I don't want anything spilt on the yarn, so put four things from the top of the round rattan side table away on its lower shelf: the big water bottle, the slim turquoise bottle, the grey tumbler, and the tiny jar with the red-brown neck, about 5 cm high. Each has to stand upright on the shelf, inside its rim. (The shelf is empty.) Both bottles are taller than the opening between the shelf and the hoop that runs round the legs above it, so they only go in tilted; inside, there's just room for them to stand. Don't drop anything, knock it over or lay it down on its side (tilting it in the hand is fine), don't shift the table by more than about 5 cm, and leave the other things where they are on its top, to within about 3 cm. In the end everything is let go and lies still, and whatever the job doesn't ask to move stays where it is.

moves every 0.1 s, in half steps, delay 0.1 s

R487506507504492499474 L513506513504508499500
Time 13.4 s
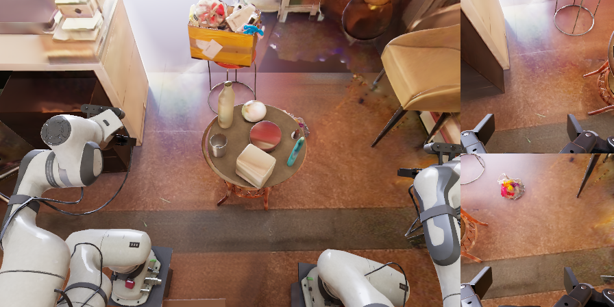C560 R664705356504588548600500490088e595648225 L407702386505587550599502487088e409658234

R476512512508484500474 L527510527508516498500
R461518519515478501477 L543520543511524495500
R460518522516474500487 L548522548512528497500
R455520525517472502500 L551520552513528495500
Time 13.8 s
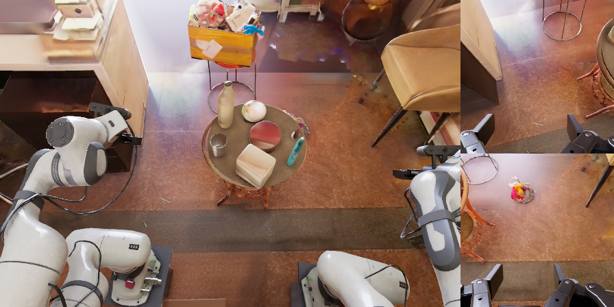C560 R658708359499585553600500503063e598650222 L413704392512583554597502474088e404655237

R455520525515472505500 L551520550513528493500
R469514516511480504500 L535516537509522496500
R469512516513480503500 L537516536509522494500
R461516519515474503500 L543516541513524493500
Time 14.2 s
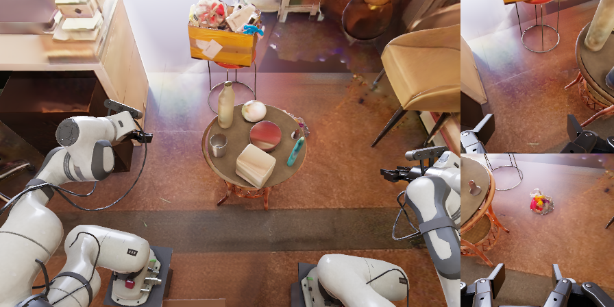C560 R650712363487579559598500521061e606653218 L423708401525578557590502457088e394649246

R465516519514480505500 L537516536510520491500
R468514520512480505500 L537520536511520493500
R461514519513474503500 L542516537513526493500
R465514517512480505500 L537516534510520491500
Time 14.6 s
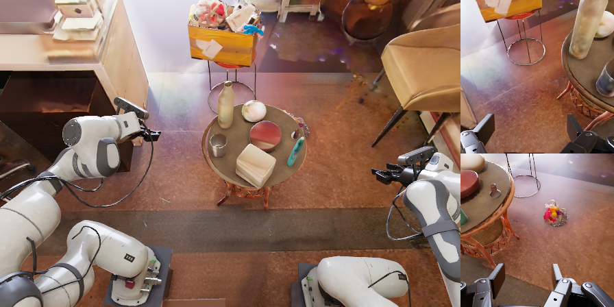C560 R643715367475574563593500537061e614656216 L431711408537572558582503443088e385645257

R467514518512482507500 L538518538510520489500
R461516518514474507500 L540516540512524489500
R465514517512478507500 L536518532509520487500
R468514520510482508500 L537520536510518489500
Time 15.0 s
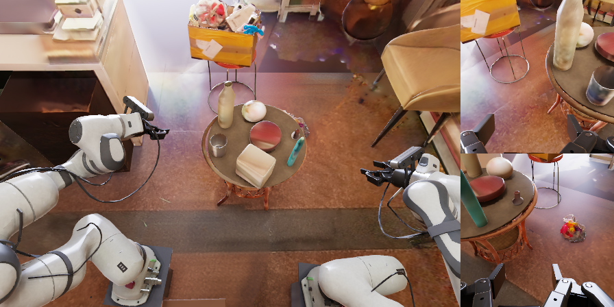C560 R635719371461567564585500552061e625659217 L440715415552565556572502431088e373644272

R461516519512476507500 L540516538512522489500
R465514517510480508500 L534516531509520487500
R470512521511480510500 L539516534509520486500
R461514518513476509500 L539516536511524485500
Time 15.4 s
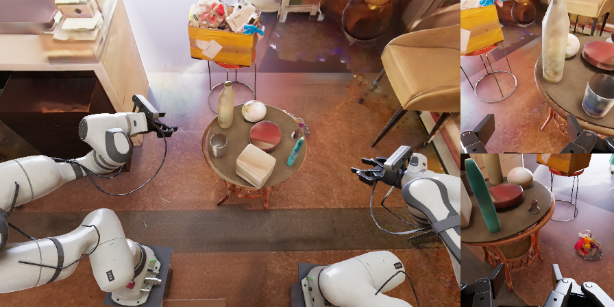C560 R627722374449560561577500564061e637661220 L447718422564557552562502422088e360649290

R467514516509480510500 L534516531507518486500
R468514522509480510500 L537518536507518486500
R463516519511474510500 L539518534509522487500
R469516516509480510500 L534518529507520486500
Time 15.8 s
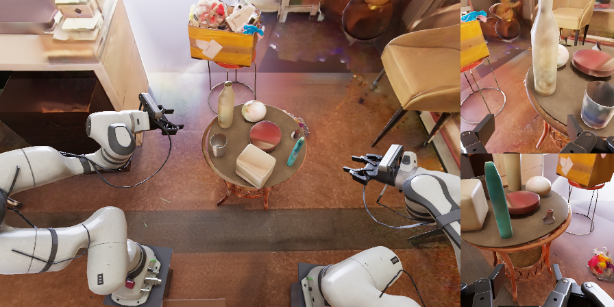C560 R620725377435552555565500576061e648665226 L455722428576547545550501414088e351659305

R468514522509482512500 L535520537506518484500
R461516516509476512500 L539516534508522484500
R466516514507480513500 L534516529505520486500
R471514525507482513500 L535520537505518485500
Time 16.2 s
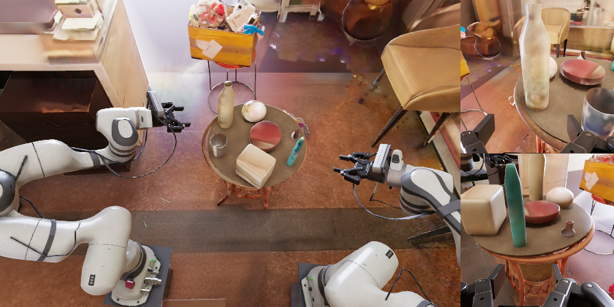C560 R611729381423543547552500585061e660670235 L463726434587536534537501407088e344674320

R463516519507476513500 L541516533505524485500
R468514514505480513500 L531516528503520487500
R471514523505480513500 L535524537505518485500
R463516517507476513500 L540514532505522485500
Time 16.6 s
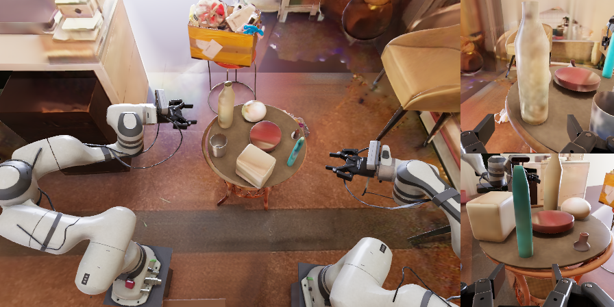C560 R605732384414535537540501592061e669675245 L470730440594526523524500403088e343688332

R468518514505480511500 L531516528503518485500
R475516523502484510500 L529522534501516487500
R476510512502484510500 L527508520502516489500
R474512510503482512500 L524510525501518487500
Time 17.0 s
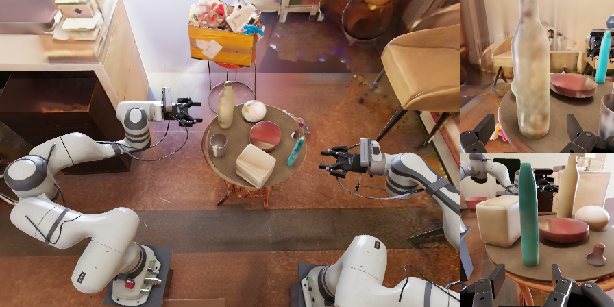C560 R598735387407528526527500596061e676681257 L477733445598517512513500401088e346700342

R481514515502488510500 L522516524502512489500
R486510510501490506500 L520510514501510494500e523510529
R491506504501492504500 L511504512501508496500e520492522
R489506505501492504500 L509502512501506496500
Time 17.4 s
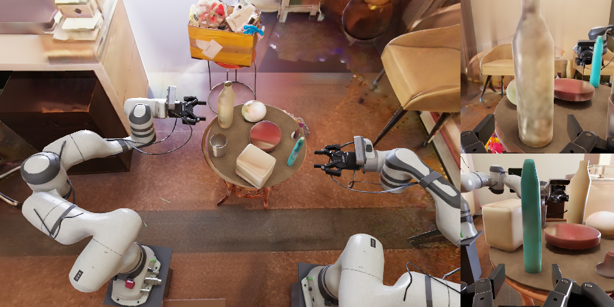C560 R593738389404521517517500598061e680687266 L482735449600509503503500400088e351708350

R490506509501494504500 L513506511499506494500
R491504506501494504500 L512508507499506494500
R493504506501494504500 L509506510501506494500e519500518
R493506506501494504500 L509506510501506496500e521490520
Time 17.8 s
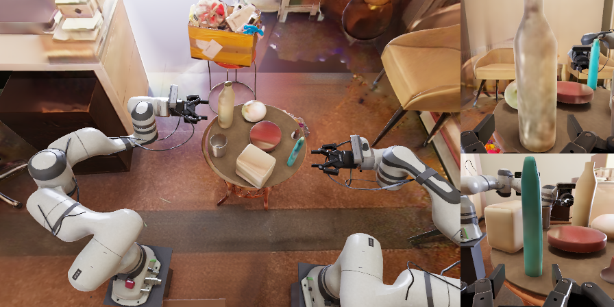C560 R590739390402518512512500599061e681689271 L484736451600505498498500400088e355708353

R493504506 L508502506
R499502502 L503502505
hold
hold
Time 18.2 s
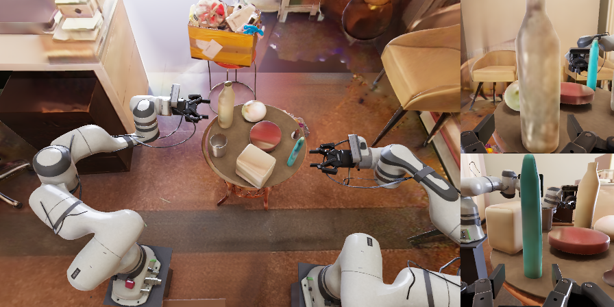C560 R589739391402516510510500600061e682691273 L486736452600504496496500400088e357707356

hold
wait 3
R470506503 L529500491
R444510507 L556500485
R447510511500500500500 L555500489
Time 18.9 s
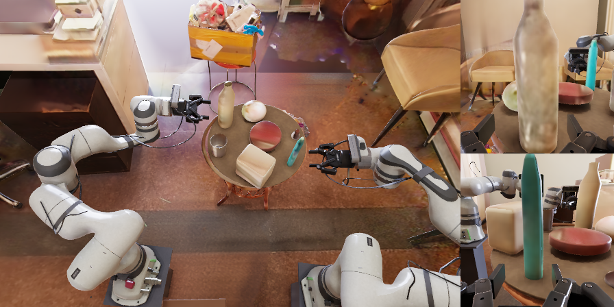C560 R586740390402516509509500600061e682691274 L488736451600504495495500400088e358707356

R461508509 L545500498
R472506505 L531500499e517490512
R464508504 L536500498e522488515
R465508506 L539502499
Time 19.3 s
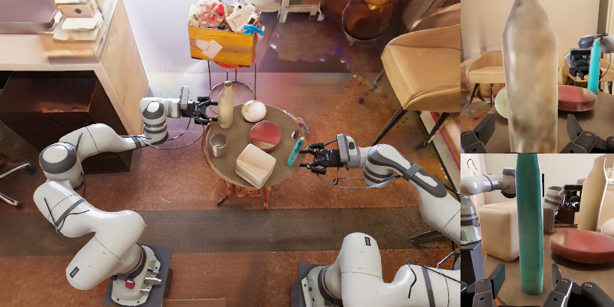C560 R577741391402516509509500600061e682693279 L498736449600503495495500400088e361707359

R483504506 L519500502
R488502503 L511502504
R488502501 L513502503
R482504502 L519502502
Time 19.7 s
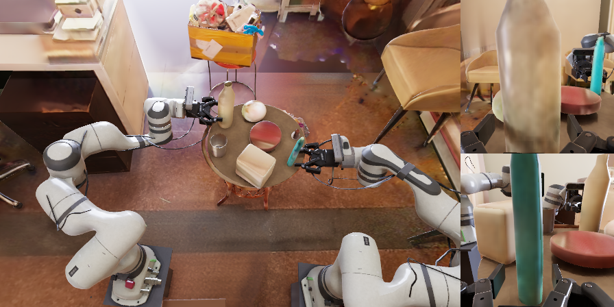C560 R573742392402517509509500600061e682694281 L502737449600504495495500400088e364706361

R484504504 L519502504e517488510
R487504505 L515500503e514486509
R486504503 L515500503
R488504503 L513500503
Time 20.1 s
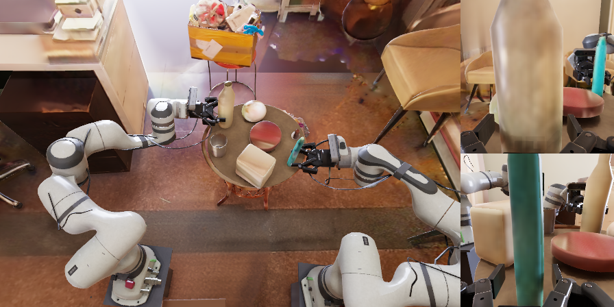C560 R570742392402517509509500600061e682694283 L506737449600504495495500400088e366704363

R492502502 L507502504
hold
hold
hold
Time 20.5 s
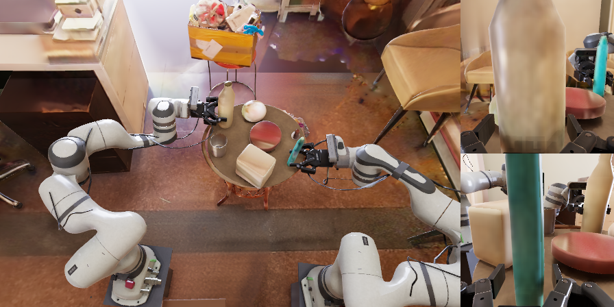C560 R569743393402517509509500600061e682695284 L507737449600504495495500400088e367704363

hold
R500500502500500502460 L502500500500500500460
R500500500500500502460 L500500500500500500460
R500500500500500500460 L500500500500500500460
R502500500500500500460 L500500500500500500460
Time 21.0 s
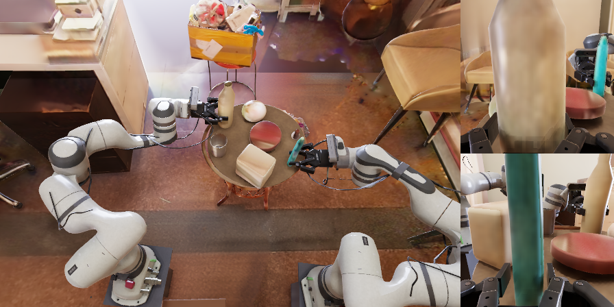C560 R569743393402516509509500600044e682695284 L507737450600504495495500400072e367704363

R502500500500500500460 L500500500500500500460
R502500500500500500465 L500500500500500500460
R500500500500500500465 L500498500500500500460e504486501
R500500500500500500465 L500498500500500500460e504484501
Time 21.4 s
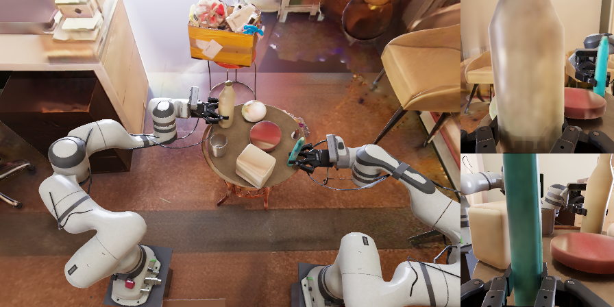C560 R569743393402516509510500600034e682695284 L507737450600504495495500400066e367704363

hold
hold
R502492500 L498490500
R502484500 L498482499
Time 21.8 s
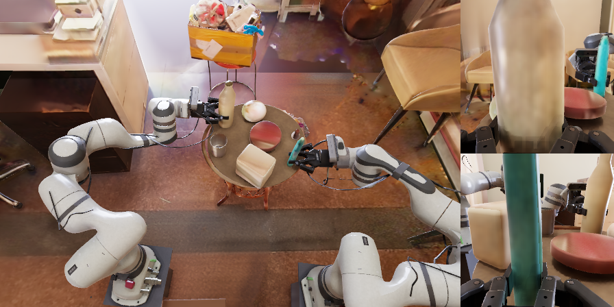C560 R569743393402516509510500600034e682695284 L507737450600504495495500400066e368702363

R508472500 L492470500
R514468499 L485460499
R512480497 L487470499
R503492497 L495486497
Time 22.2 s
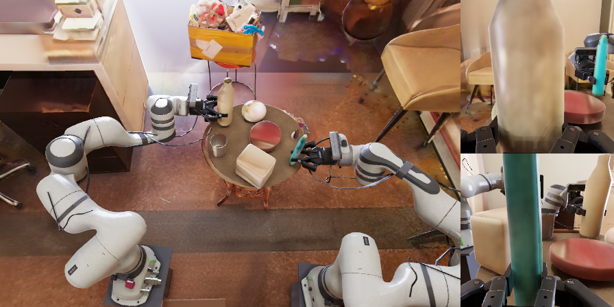C560 R571738393402516509510500600034e682693282 L505733450600504495495500400066e367701363

L501496498
L502494500
L498494500
L498496500
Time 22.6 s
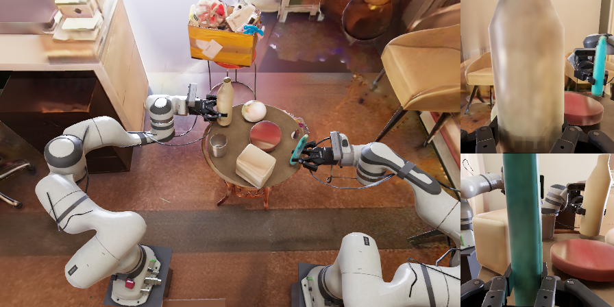C560 R571737392402516509509500600034e682693281 L505732450600504495495500400066e367700362

hold
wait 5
R516498496494502499490 L474496502491502504490
R529496491486504501490 L447492502484506510490
R539496484482504502490 L425488504482508512490
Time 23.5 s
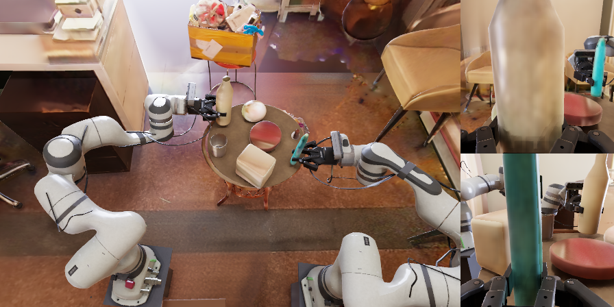C560 R572737392402516510511504599034e682693280 L502731450600505495495496400065e366698361

R537498483482504502490 L427490503480508511490
R532502486482504502490 L436504501480506511490
R530504489482504502490 L438510500480506513490
R530508489482504502490 L438514500480506513490
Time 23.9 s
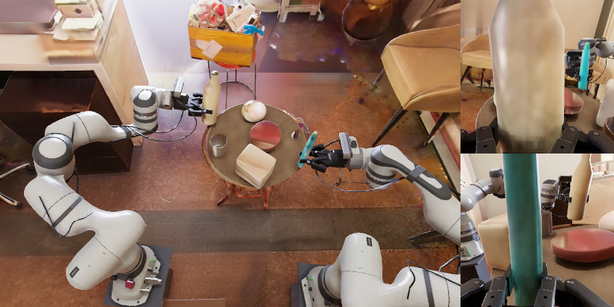C560 R580737390402515512514517597034e681690274 L487730450599512489491481402065e363690357

R533510490484506502490 L440518498480506511490e492498494
R529514491484504502490 L450534496480506509490e491510498
R526518490482504504490 L453544493480504509490
R525524492482504504490 L460552489479504507490
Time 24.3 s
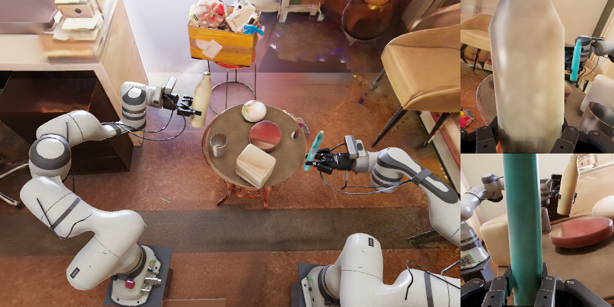C560 R586739388402514514518530594034e681688270 L475735449597518483490466407065e362688355

R526528496484504504490 L466558487479504507490
R518518496490502502490 L479542491486502503490
R514520499490502502490 L484544494486502503490
R514530499486504503490 L485554487482502504490
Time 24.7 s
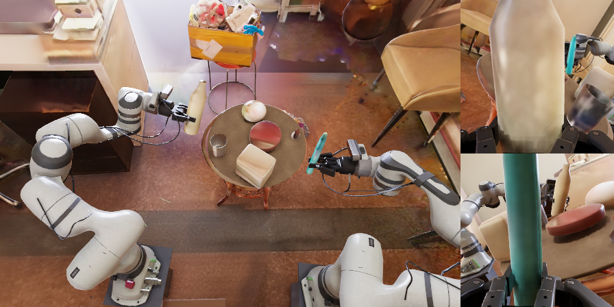C560 R590743387402513515519540590034e681688269 L469745447596519480490454412065e361690355

R514534499486502503490 L482558486484504504490
R513532501489502505490 L487558487486502501490e493538506
R513534503487502505490 L492560483484502504490e496538507
R513534503489502505490 L492558485486502503490
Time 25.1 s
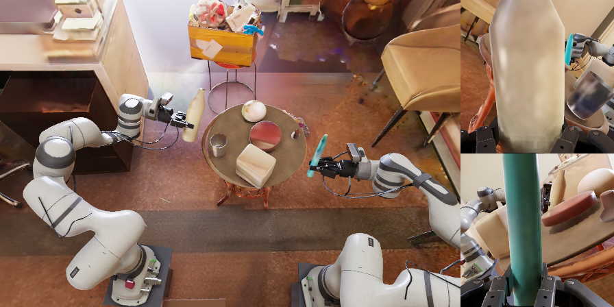C560 R592748387402512516520548586034e681689270 L466755444596518477490445417065e360694356

R511538502489502505490 L494560483488504503490
R510544506487502505490 L496560482486504503490
R507540504489502505490 L498554484488504503490
R506544507487502505490 L500556484488504503490
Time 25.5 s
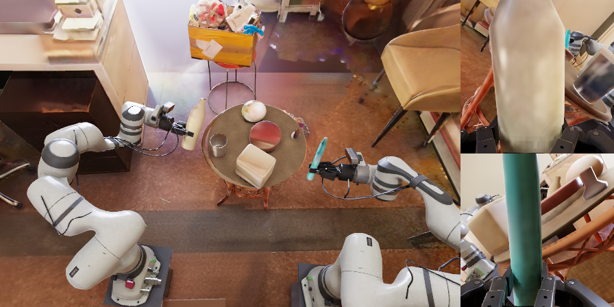C560 R594757388402510518520557579034e682693273 L465769439595518473491436424065e361700358

R508550506485502506490 L499558480486504503490
R507540504491500504490 L501546485490504502490e503530505
R502542508491500504490 L504546483492504502490
R502554508486500503490 L503552479491506504490
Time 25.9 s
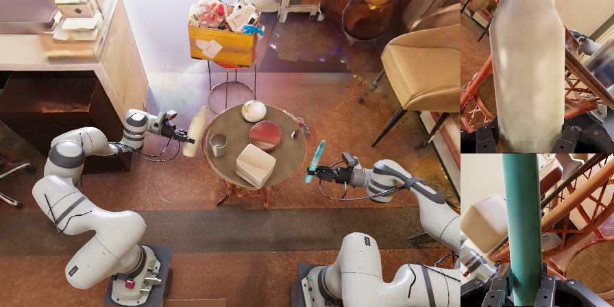C560 R595766389402507519519565573034e683698278 L466779436594517470490430429065e362706360

R500564510484500504490 L510566471489508505490
R495560512489498505490 L518570471487508505490
R497536507492498502490 L512546481491506504490
R497532507492498500490 L509542479493506506490
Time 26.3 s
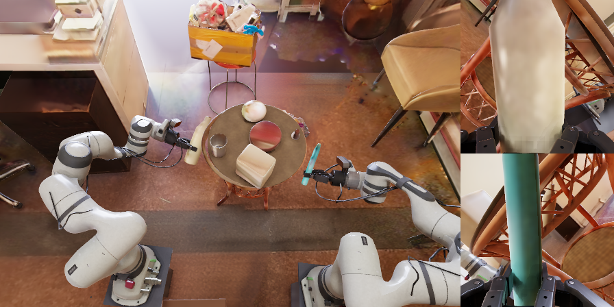C560 R594777391402506518517572567034e683704284 L468791430592517465490425435065e365712362

R496536507492498500490 L511548471493508506490
R492538508494496499490 L515552470493508504490
R488542511494496499490 L526552471493510504490
R486542511491496498490 L524550470493510506490
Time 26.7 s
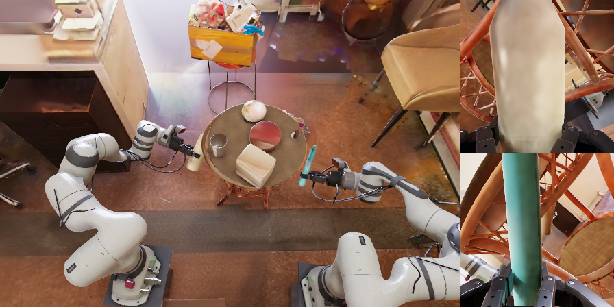C560 R592783392402507517516576563034e683707288 L471799425590518461489422439065e367715364

R490540511494496499490 L523544468493510506490
R481546515493494497490 L531540468495510503490e538510520
R476554518491492498490 L535538465497514505490e542506521
R466560522491490496490 L550522461499516502490
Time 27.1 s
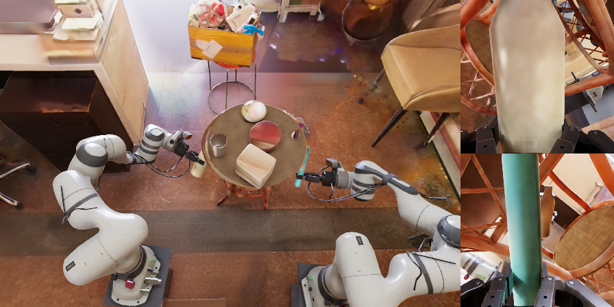C560 R589791395401508514515579559034e682712295 L476808420587519455488419443065e373719367

R463560525493490496490e471518577 L558506466498514500490
R465550525494490493490e468506573 L554486477499508496490
R465542525497490495490 L552474486500506492490
R462532523503488493490 L555464497501500487490
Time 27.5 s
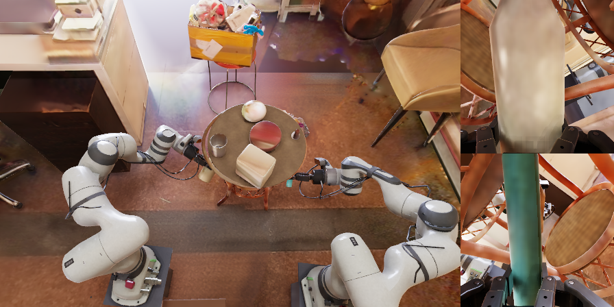C560 R580804400401513506514582555034e676718310 L489808413582518446482419444065e381720371

R462528523505490495490 L556464503500496484490e523500509
R466516522511490495490 L550472511502490481490e518504506
R467506526514490497490e468496547 L546478512504490483490
R473498523516490498490e471490542 L538486512505490485490
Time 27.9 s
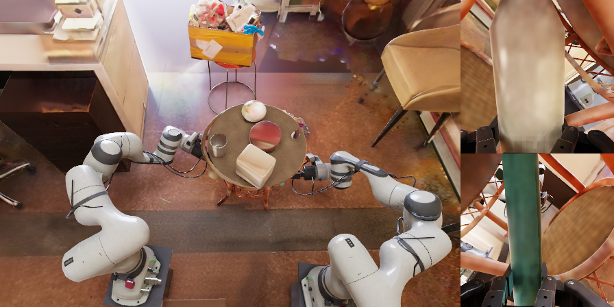C560 R571808405401516499512579560034e670720320 L501800414586509450474423442065e384721371

R476494520516492500490 L535490508506488482490
R485492516517494502490 L529498508508488482490
R491490513517496504490 L526498506508488484490e509508502
R491492513519496504490e487494515 L526500504509490486490e515498505
